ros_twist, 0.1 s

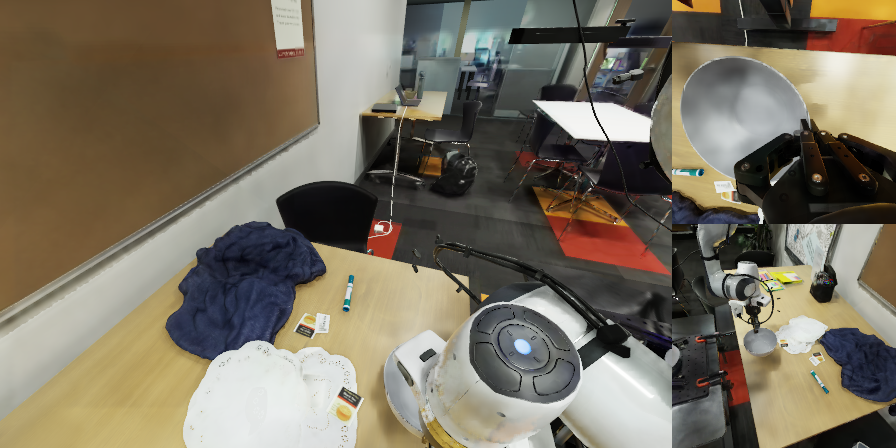R 392 150 106, 2 -16 -99, -4 99 -16, 5. Camera 473 353 633, 27 -78 -56, -95 -32 -2

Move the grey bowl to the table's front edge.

twist: {linear: {x: 0.001, y: 0.071, z: -0.082}, angular: {x: 0.03, y: -0.01, z: -0.01}}
gripper: {position: 0.000}
